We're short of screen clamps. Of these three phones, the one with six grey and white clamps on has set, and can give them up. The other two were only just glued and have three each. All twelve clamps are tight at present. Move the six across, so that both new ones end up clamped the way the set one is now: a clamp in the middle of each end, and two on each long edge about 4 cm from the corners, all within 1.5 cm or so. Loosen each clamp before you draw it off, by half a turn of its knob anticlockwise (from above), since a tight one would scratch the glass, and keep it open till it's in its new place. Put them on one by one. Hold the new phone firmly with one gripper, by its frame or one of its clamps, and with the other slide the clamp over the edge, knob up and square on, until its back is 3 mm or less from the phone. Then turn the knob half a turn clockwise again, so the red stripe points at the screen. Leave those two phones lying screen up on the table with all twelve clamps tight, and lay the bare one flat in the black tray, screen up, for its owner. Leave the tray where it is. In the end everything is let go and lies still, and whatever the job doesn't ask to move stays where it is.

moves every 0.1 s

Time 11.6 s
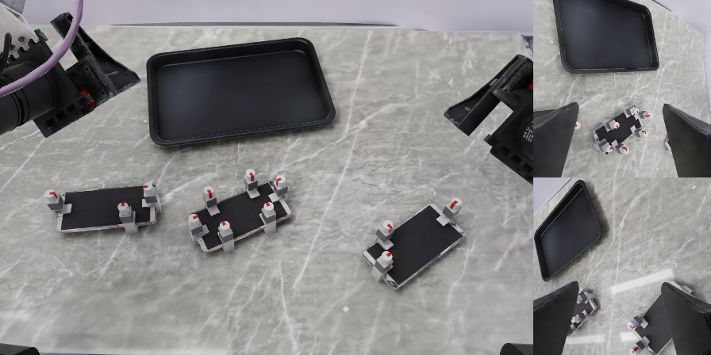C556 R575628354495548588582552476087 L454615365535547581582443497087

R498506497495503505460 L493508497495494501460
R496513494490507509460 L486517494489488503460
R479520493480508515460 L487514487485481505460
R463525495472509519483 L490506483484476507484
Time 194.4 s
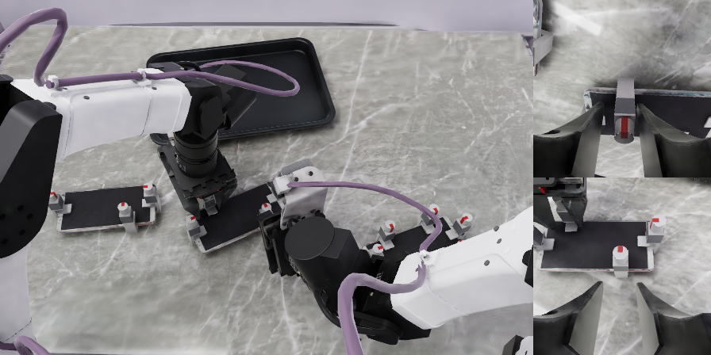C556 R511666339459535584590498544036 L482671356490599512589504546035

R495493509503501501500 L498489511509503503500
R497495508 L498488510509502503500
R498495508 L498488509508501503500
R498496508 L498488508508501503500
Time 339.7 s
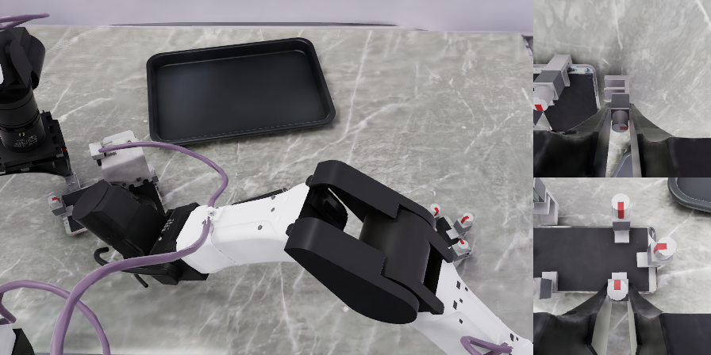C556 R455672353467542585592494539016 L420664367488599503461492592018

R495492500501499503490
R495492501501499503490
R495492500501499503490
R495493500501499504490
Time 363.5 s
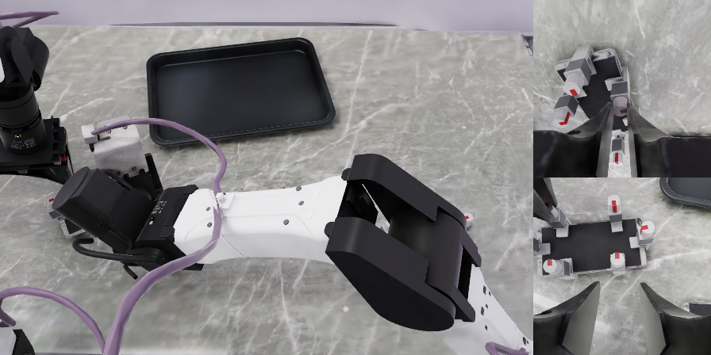C556 R457661347469548582593497537042 L423662362491600497479501598014

L500500502500500501490
L500502504501505501490
L499504506502510501504
L499508505502523501500
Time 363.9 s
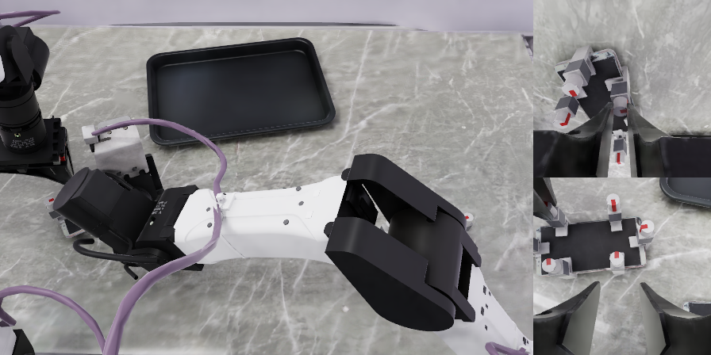C556 R457661347469549582593497537042 L423662362490599497484501599014

L500512503500535500500
L500512503500552500500
L501512504500564500500
L502511504500575501500
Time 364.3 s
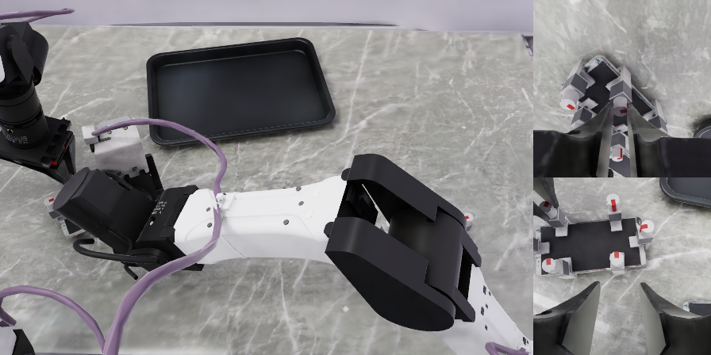C556 R457661347469549582593497537042 L424662364490600501529501596014

L503511504500581501500
L504512503500586501500
L504512502500589501500
L505512500500590501500
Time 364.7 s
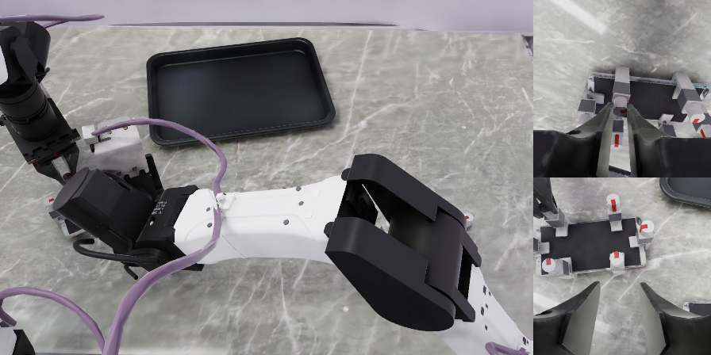C556 R457661347469549582593497537042 L426662365494600507582501557014

L506512498500591501500
L506512496499591501500
L506512494499591500500
L506512493499590500500
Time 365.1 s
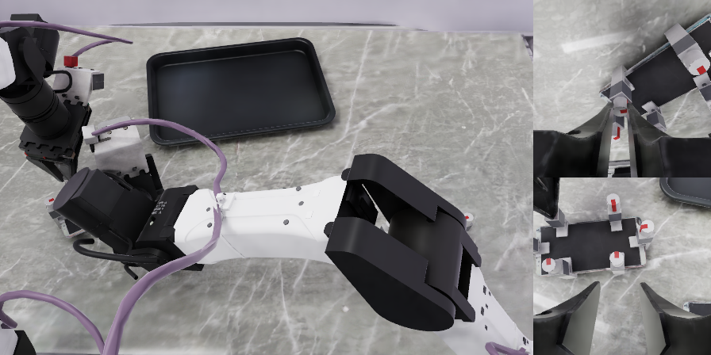C556 R457661347469549582593497537042 L430662365502599510595501468014

L506512492499589500500
L505512491499581500500
L504512491499574500500
L503512492499557500500
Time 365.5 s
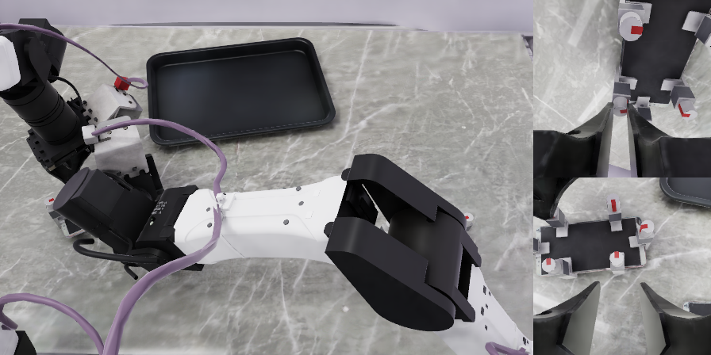C556 R457661347469549582593497537042 L432662362508599507549502413014

L502512492498544500500
L501511493498528500500
L500511493498517500500
L500508493498509500500
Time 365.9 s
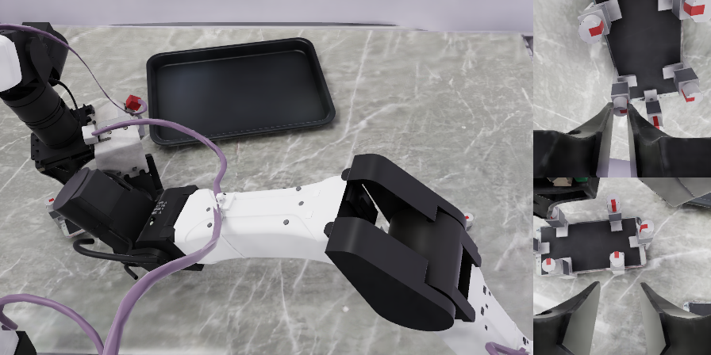C556 R457661347469549582593497537042 L432662361510599504523502403014

L500506493498505500500
L500503495498503500500
L500500497499502500500
L500500498
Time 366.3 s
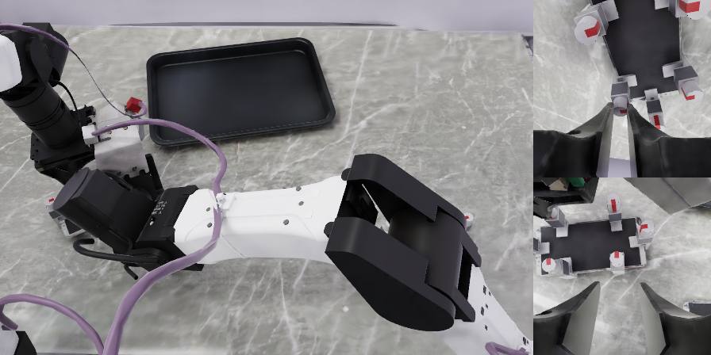C556 R457661347469549582593497537042 L432662361510599504520502402014

hold
hold
hold
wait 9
R501497498500500500494 L500500498500500500523
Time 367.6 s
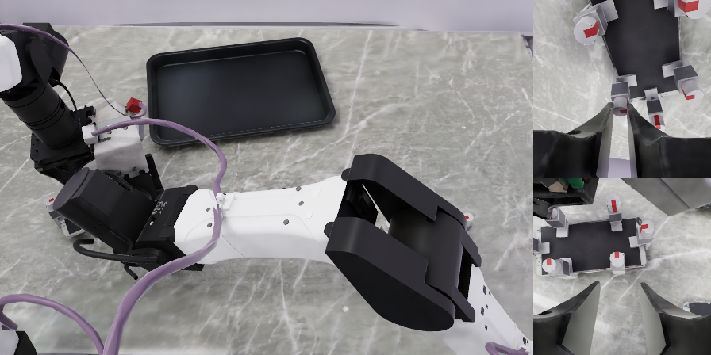C556 R457661347469548582593497537042 L432662360510599504519502402016

R502495496500500501494 L500500498500500500523
R512489478500497500495 L500500498499499500519
R522482460500495499500 L501498500
R532469438500492499500 L502496499499499499500
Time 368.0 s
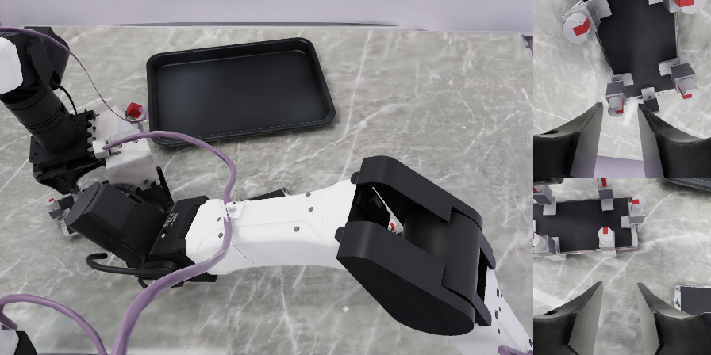C556 R463663341469551580592494539036 L431663359509600502519500402036

R533455425500489502500 L502495497499498499500
R537452421501488502500 L505487504502495497500
R542457423501487500500 L508478513507492496500
R538466433501488499500 L527468520516489492540
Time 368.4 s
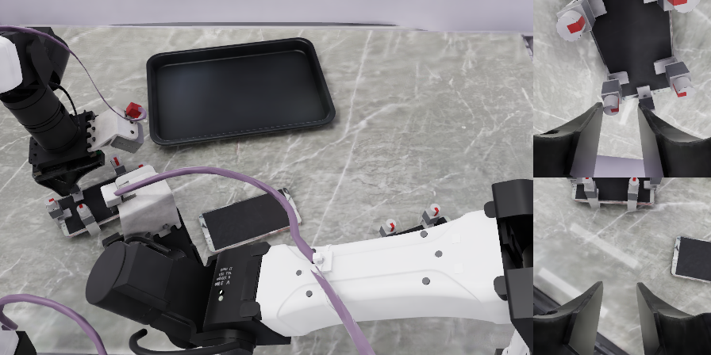C556 R472647315453549573584499554036 L431663359509600501521499402041

R534473440501489499500 L545460526524486487540
R524485462501493498500 L573457520530488479539
R518494479502497497500 L592459512533490471512
R512502495502501496500 L603466504530492463508
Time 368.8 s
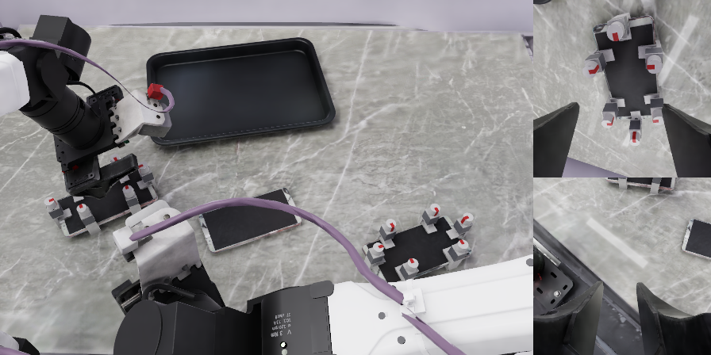C556 R477640301444548568578502563036 L449654358521595523529516406086

R510507502502502495500 L607469504527494457500
R509506504502502495500 L608468508523497452500
R507504504502502496500 L608465509521500448500
R507504504502502496500 L599476505514503451500
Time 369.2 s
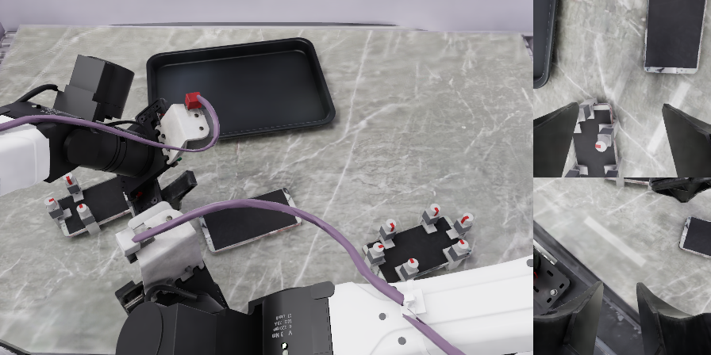C556 R478641301445549568578501563036 L475654352551578536537518409086

R507504504502502496500 L591486498509505455500
R506503503502502497500 L571501495503506465500
R504502502502501498500 L554515492499505474500
R502501502 L536510497499504482500
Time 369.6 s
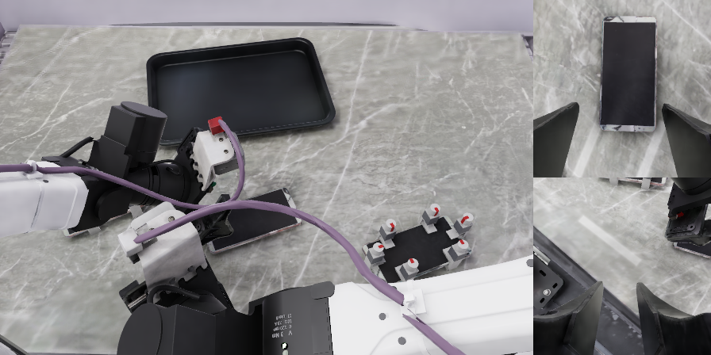C556 R480641302447549569579498561036 L491663347569566530537504407086

L525498502502502486500
L521482508506502488500
L518478509507502489500
L515481506506502491500
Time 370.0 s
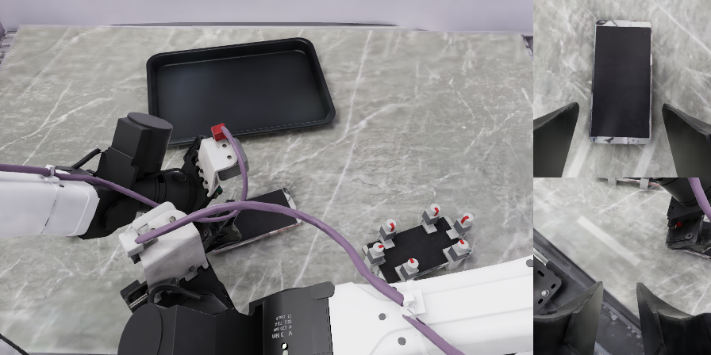C556 R480641302448549570579497561036 L493665347572562530537502407086

L514484504505502492500
L513485503504502492500
L512486503504502493500
L511486504504502494500
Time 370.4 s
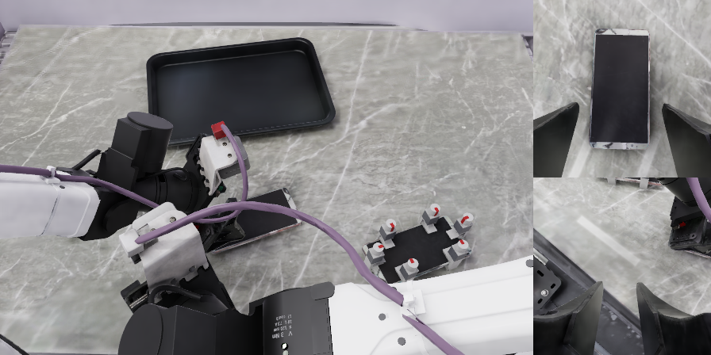C556 R480641302448549570579497561036 L495663347574560531537502407086

L508489503503502495500
L505492503502501497500
L502495503
L500497502
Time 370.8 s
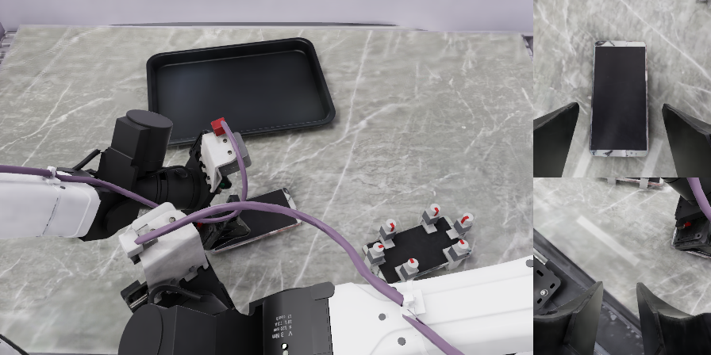C556 R480641302448549570579497561036 L496661347577556530535502407086

L500498502
L499499502
L499499502
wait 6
L503499506503500499500
L507500511506499497500
L510509511505499497500
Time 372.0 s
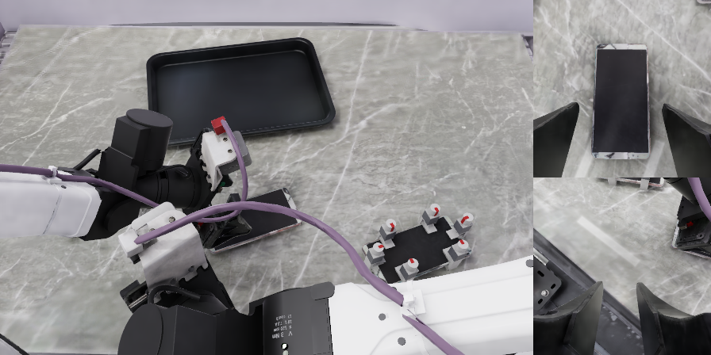C556 R480641302447549570579497561036 L497661348577555532535504407086

L510519511504499498500
L509527506501500500500
L508529502499500501500
L506523500
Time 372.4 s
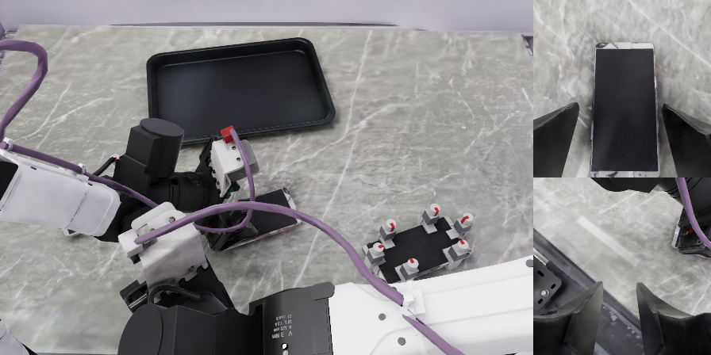C556 R480641302447549570579497561036 L499669350578556530534503406086

L505516500
L504511501
L502510500
L501511499500498500500
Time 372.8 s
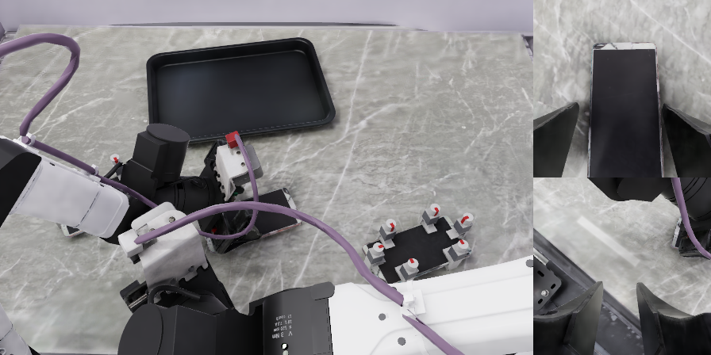C556 R480641302447549570579497561036 L501671351578555530534504406086

L500512497
L499510496
L499509496
L498509495
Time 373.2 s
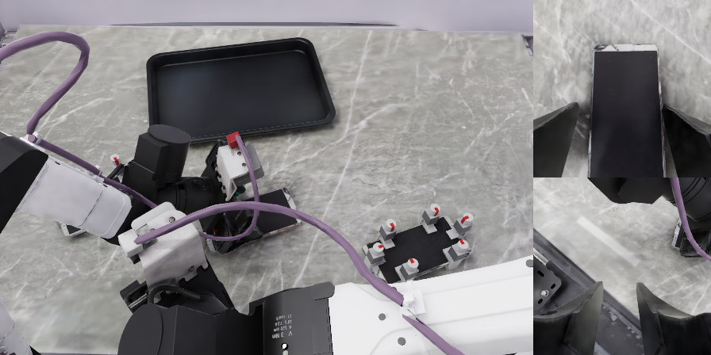C556 R480641302447549570579497561036 L501672351578554531534504406086

L498509495498499502500
L497510495498499502500
L497509495498499502500
L497508496
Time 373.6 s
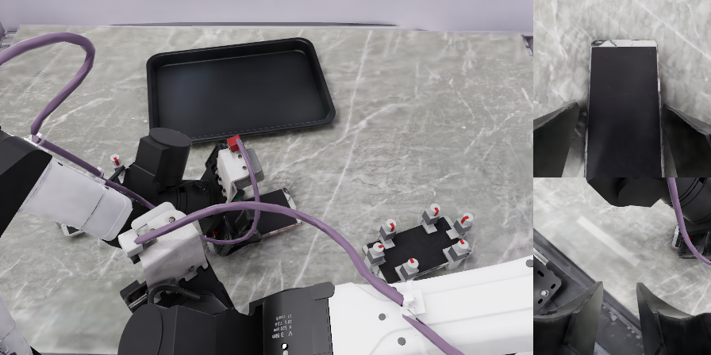C556 R480641302447549570579497561036 L501673350577555531535503406086

L499504498
hold
hold
hold
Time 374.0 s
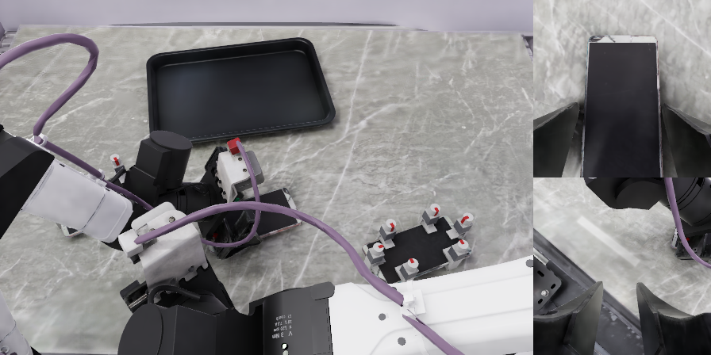C556 R480641302447549570579497561036 L500674350577556531535503406086

hold
L500500499500500500474
L501500499500500500474
L500501498499500500481
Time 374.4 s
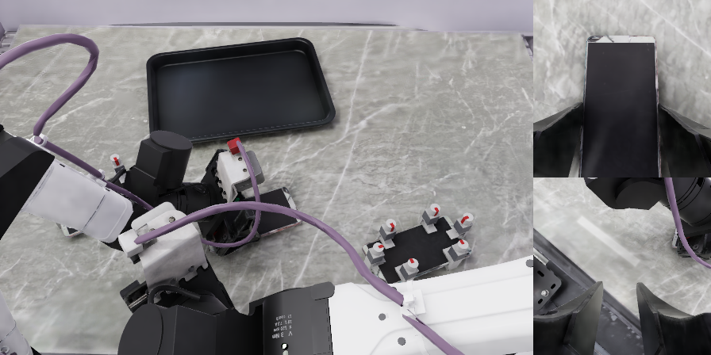C556 R480641302447549570579497561036 L501674350577556531535503407075

L499502497499500501486
L496506493496500503486
L493509488492500505485
L492498486491501505490
L491486483490501506490
L494463489493502504490
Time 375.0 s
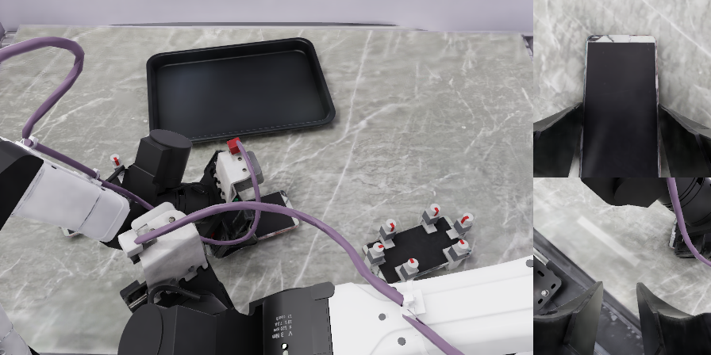C556 R480641302447549570579497561036 L499673348575560528535500406076

L499442500499503501490
L502437526504502498490
L501439546507501496490
L494461564504500498490
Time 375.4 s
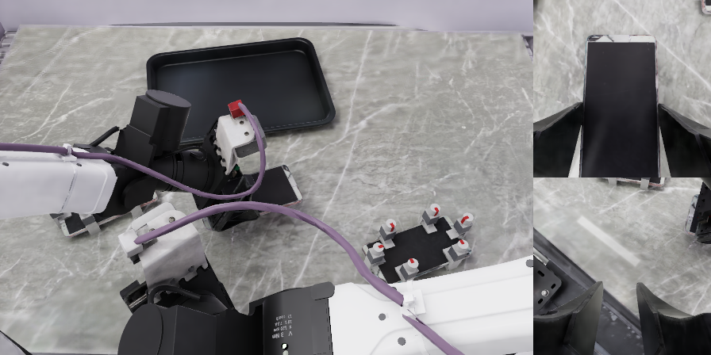C556 R480641302447549570579497561036 L500658355575559530536501407076

L485482575500499500490
L483498579497500501490
L483502578496502501490
L486495577498505499490
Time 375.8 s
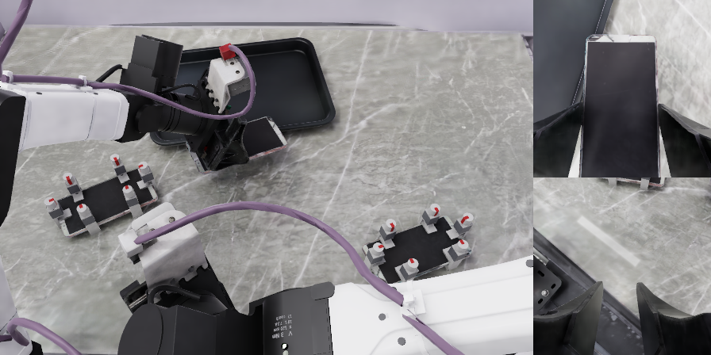C556 R480641302447549570579497561036 L495660381571563532542499409076

L488488579500506497490
L489483584504506495490
L488483586506506495490
L490491570506505495490
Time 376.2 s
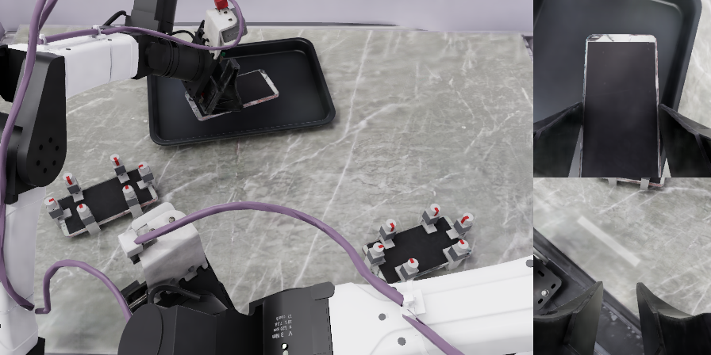C556 R480641302447549570579497561036 L492661411572560535543501410076

L492498552506505496490
L496501522502506496490
L500496507501506496490
L502486500502506496490
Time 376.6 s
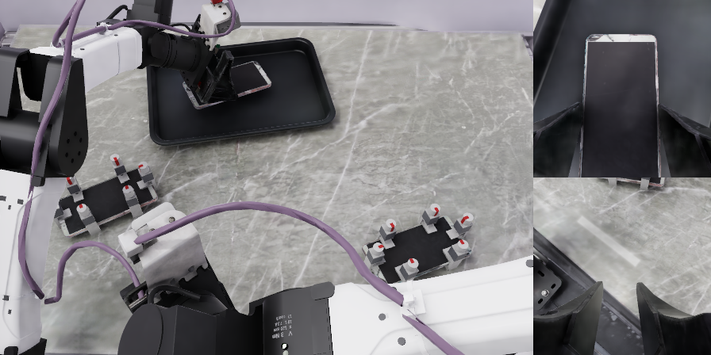C556 R480641302447549570579497561036 L489668420572561534543501410076

L502478501504505496490
L503475502505505496490
L502475503505505496490
L502475503505505496490
L502475503505504496490
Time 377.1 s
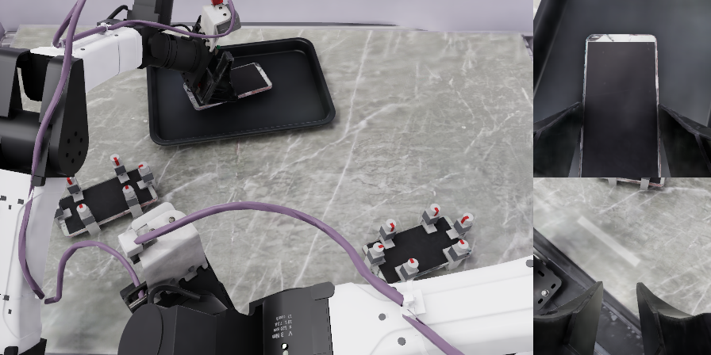C556 R480641302447549570579497561036 L489667420573560533541500409076

L503477503504504496490
L503482501503503497490
L501485501503502498490
L499490501
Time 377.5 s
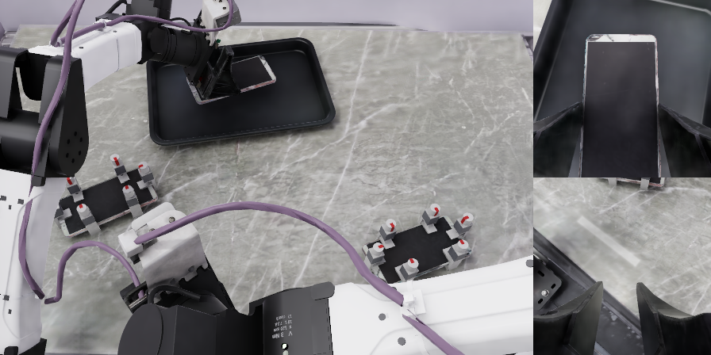C556 R480641302447549570579497561036 L491664420576557532538501407076

L498493501
L497494501
L497494501
L498494501
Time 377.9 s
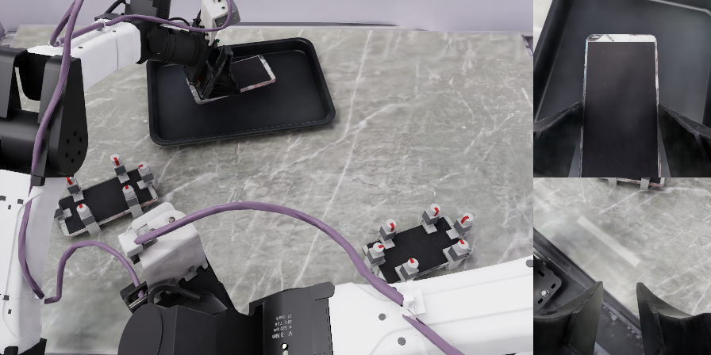C556 R480641302447549570579497561036 L490664420576557532538501407076

L499495501
L500495500
L500498500
hold
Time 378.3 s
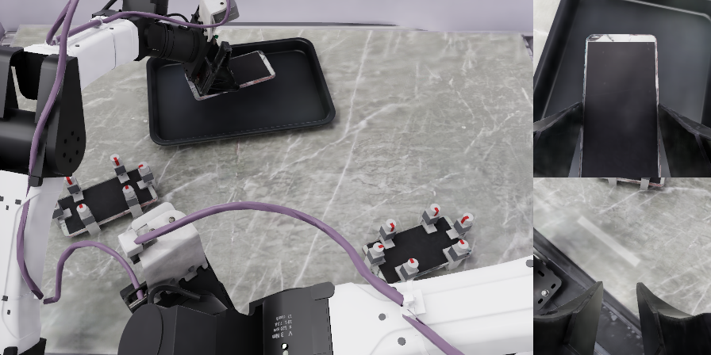C556 R480641302447549570579497561036 L490662420576556533538503408076

L500503499
L500505499
L500504499
L500505499
L500504499
L500504499
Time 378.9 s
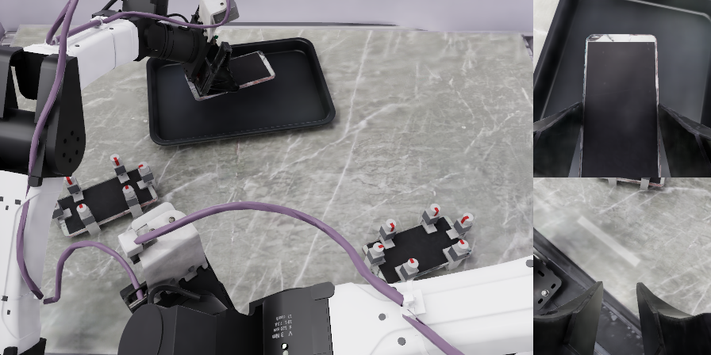C556 R480641302447549570579497561036 L490662420576556533538502408076

L500503500
hold
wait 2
L500503504502499500490
L500506506503499500490
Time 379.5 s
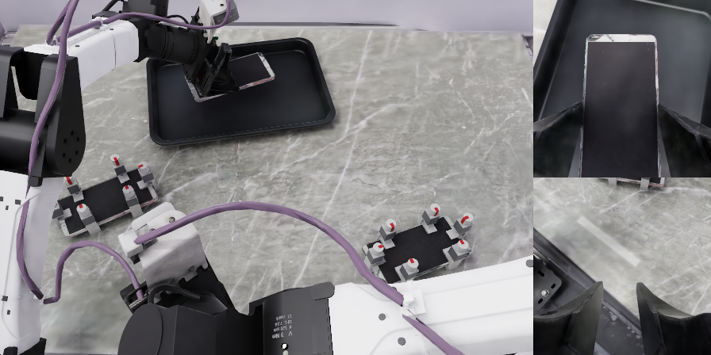C556 R480641302447549570579497561036 L490662420576556533538502408076

L500514505
L500520504
L500526502500500500490
L500528501
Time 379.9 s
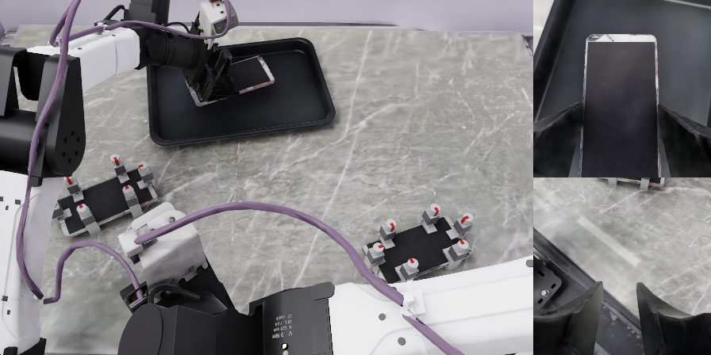C556 R480641302447549570579497561036 L490665420576555534538504408076

L500526502
L500529501
L500530500497500501490
L500531500497500501490
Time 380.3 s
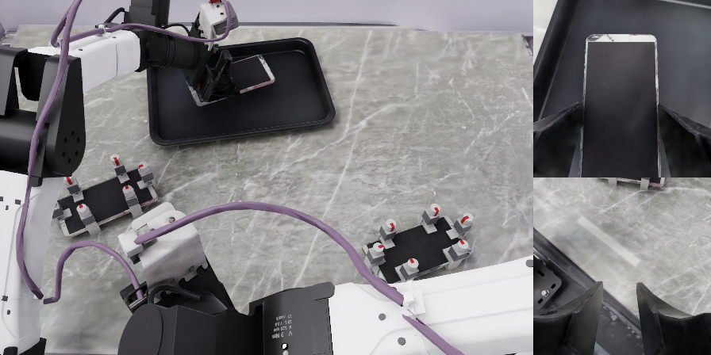C556 R480641302447549570579497561036 L490665421576554535538506408076

L500533499496500501490
L499534498495500501490
L499532498495500501490
L500530498496500501490
